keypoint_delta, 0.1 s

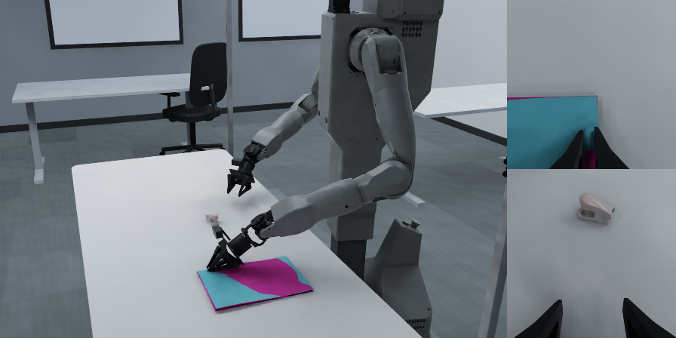R -78 809 1939, -36 52 -77, -91 -1 42, 49. L -134 852 1422, -79 55 -29, -35 0 94, 9. Base. Camera 869, 0 34 94, 100 0 0

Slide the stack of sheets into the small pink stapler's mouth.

R500500500504500498496500502 L508493518506505493500505510 B500500500
